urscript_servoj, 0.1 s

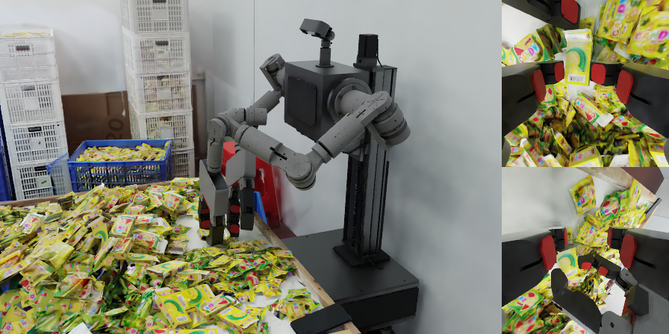R joints 145 -97 -143 -93 -135 -85 69, 386 143 56, 23 61 -76, -15 79 59, 105. L joints -142 -91 141 -75 -49 96 124, 489 131 34, -1 -26 -96, 3 96 -26, 30. Camera 903 1675 883, -32 -88 -34, -94 34 0
servoj([2.5351, -1.6958, -2.4998, -1.6261, -2.3507, -1.4777, 1.2050]) # right
rq_move(1) # right
servoj([-2.4797, -1.5864, 2.4598, -1.3017, -0.8636, 1.6798, 2.1673]) # left
rq_move(183) # left

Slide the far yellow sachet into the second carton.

servoj([2.5502, -1.7155, -2.4913, -1.6243, -2.3490, -1.4963, 1.2223]) # right
servoj([-2.4898, -1.5954, 2.4603, -1.2772, -0.8677, 1.6807, 2.1786]) # left
rq_move(208) # left
